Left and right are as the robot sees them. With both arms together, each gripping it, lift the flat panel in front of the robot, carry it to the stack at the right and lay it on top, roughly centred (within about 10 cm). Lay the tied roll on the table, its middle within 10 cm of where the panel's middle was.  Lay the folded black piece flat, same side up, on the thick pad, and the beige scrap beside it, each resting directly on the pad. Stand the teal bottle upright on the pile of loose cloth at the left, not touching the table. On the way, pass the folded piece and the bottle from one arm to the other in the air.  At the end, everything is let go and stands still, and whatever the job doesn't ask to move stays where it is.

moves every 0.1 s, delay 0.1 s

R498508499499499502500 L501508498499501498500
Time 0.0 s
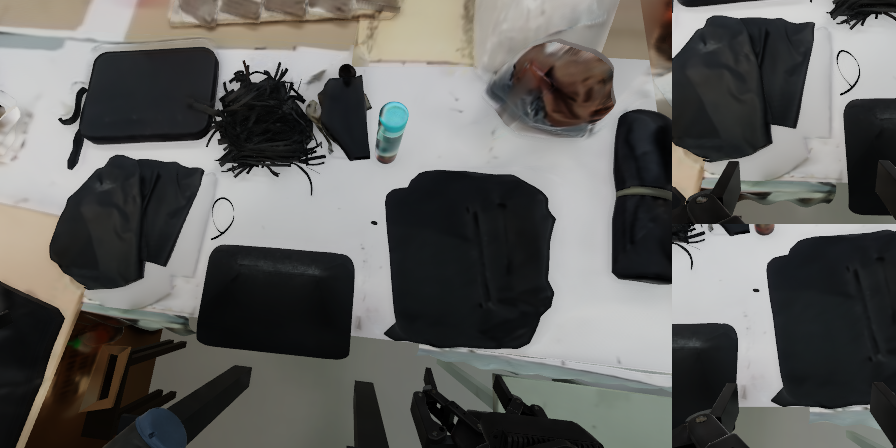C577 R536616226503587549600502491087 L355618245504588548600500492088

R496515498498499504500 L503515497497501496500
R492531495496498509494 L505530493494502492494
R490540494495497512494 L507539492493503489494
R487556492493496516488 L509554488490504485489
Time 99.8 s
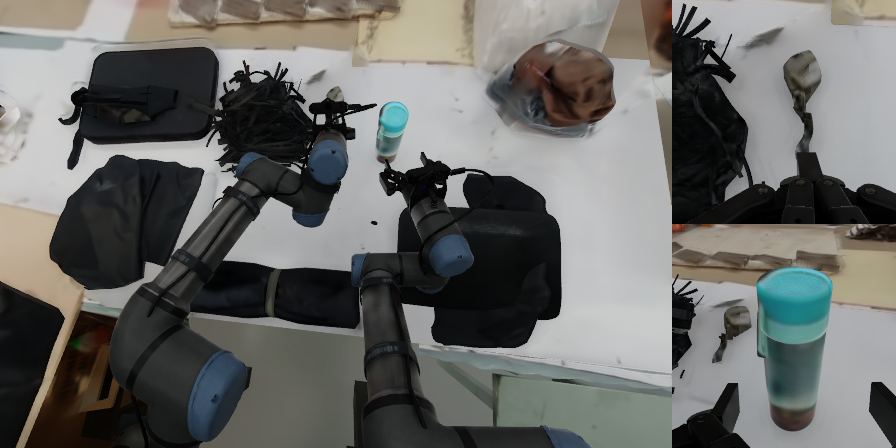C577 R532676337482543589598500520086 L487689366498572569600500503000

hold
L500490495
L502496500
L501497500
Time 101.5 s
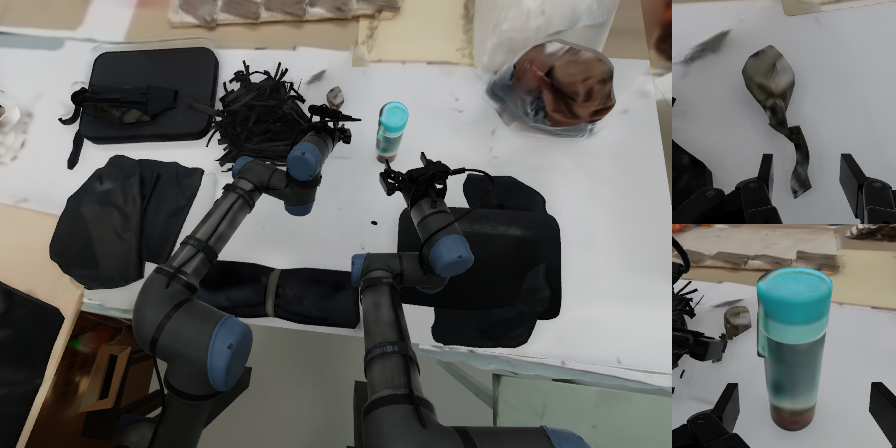C577 R532676337482543589598500520086 L488708380520567572596500473047

L502521514
L502519512
L502518511
L501512507500500500460
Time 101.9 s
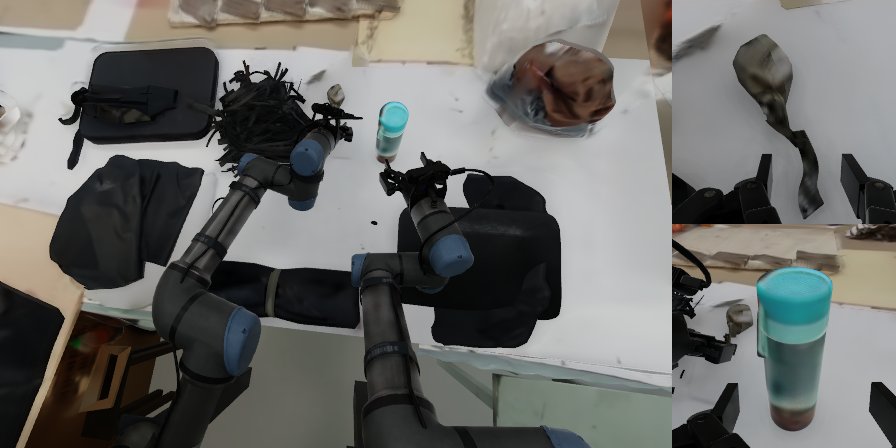C577 R532676337482543589598500520086 L490714385521567572596500472048

L500507503500500500460
L498505500499500501460
L498505500499500501470
L499503500500500500478
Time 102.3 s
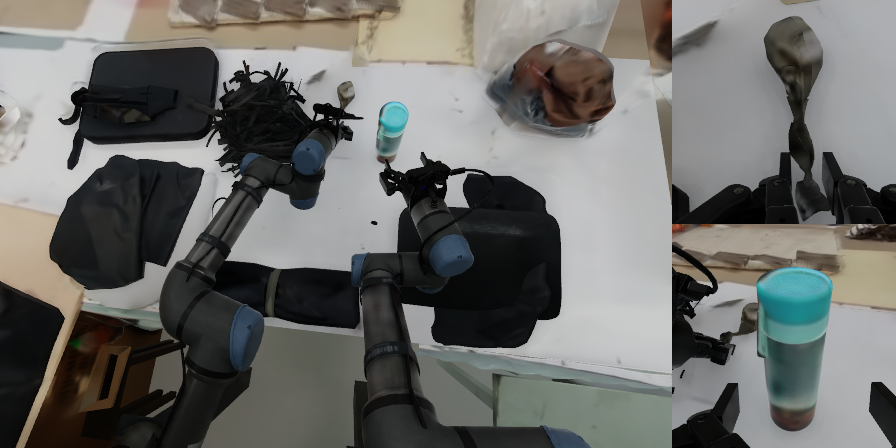C577 R532676337482543589598500520086 L490716386521567571596500472023

L499504500500500500478
L499503500500500500478
hold
hold
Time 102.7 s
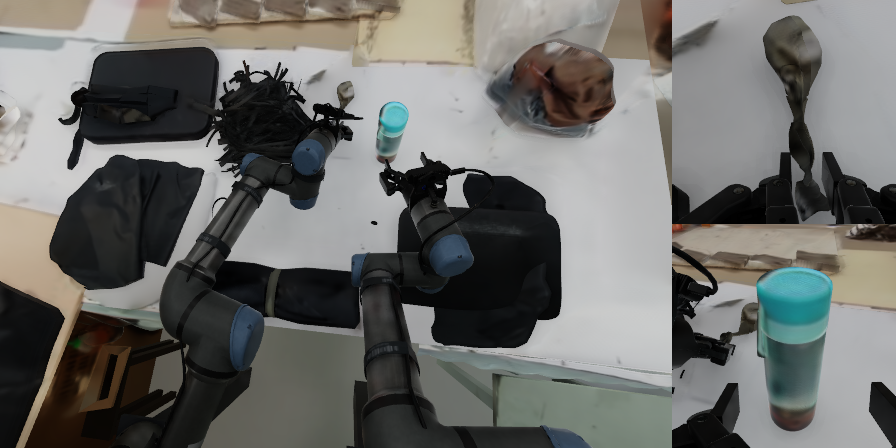C577 R532676337482543589598500520086 L490716386521567572596500472023

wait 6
L500494499
L499487498
L499479496
L500472497
L500468497
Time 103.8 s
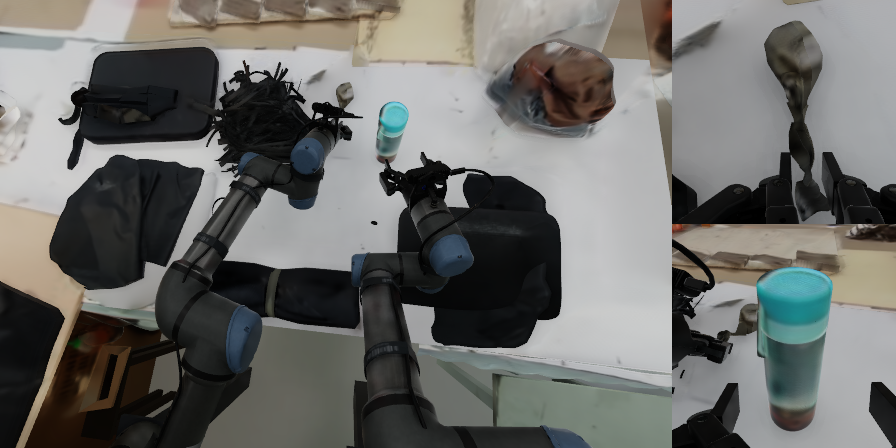C577 R532676337482543589598500520086 L489713385520567571596500472023

L500468496
L499465493
L499463491
L499460489
